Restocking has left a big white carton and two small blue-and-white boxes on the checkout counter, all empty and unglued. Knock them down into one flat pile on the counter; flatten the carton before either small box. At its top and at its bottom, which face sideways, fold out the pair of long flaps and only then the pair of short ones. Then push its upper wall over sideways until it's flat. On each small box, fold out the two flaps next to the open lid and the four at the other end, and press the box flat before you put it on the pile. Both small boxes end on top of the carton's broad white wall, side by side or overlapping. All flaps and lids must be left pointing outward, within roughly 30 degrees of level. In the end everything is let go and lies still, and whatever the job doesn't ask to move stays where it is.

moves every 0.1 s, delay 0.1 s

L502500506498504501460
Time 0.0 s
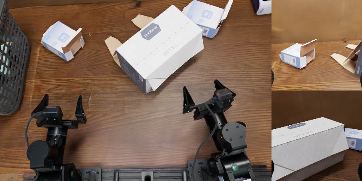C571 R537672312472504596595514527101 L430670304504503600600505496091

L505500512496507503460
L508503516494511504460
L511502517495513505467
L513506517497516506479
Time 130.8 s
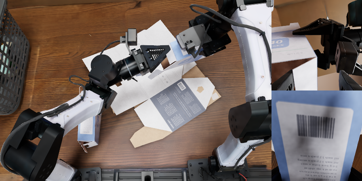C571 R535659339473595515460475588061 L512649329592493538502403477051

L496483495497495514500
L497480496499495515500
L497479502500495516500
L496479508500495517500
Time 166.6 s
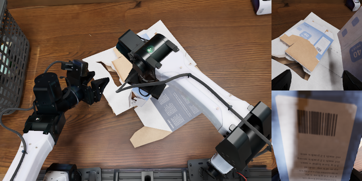C571 R497673312487599504583513445061 L462673321559544568581471449060

R531492519501513508490 L530523495504508505500
R531491518501513508490 L530519495506508505500
R529489521502512509490 L529519495507508506500
R527487524503511509490 L527519495507508506500
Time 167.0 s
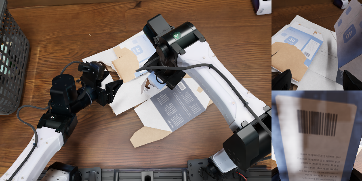C571 R509672321484598506571516431061 L473675321566538565575478437060

R525486526504511509490 L527519495507508507500
R516486520504507508490 L519519495504506506500
R517488521504508507490 L521515496506506506500
R520490522502509507490 L525511498509507505500
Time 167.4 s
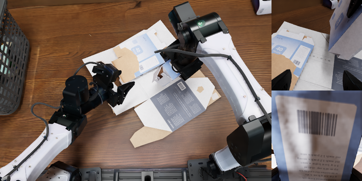C571 R519671327480598509561519423061 L481676321570534562569486429060

R528493526501512507490 L531509499510509505500
R517495519501508506490 L520511499506505505500
R517496518500507506490 L521506500508506505500
R520493520501509506490 L527497503512507504500
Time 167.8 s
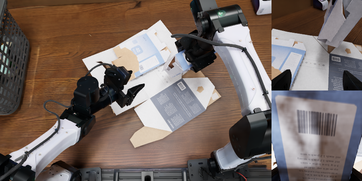C571 R528671333478597511550521416061 L489677320575531559563494423060

R528493525500512507490 L534496504514509504500
R517494516500508505490 L538492504516510504500
R502495509501502504490 L536490502516510504500
R493495503501499504490 L533491500515509503500
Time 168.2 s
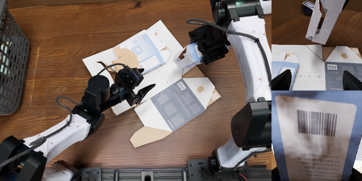C571 R537670339477596513539521410061 L502676320582525552552507415060

R492494503502498504490 L521493501511505503500
R492494503502498503490 L518497501509505503500
R493495502502498503490 L518498502509504502500
R493495503501499503490 L520500502508505502500
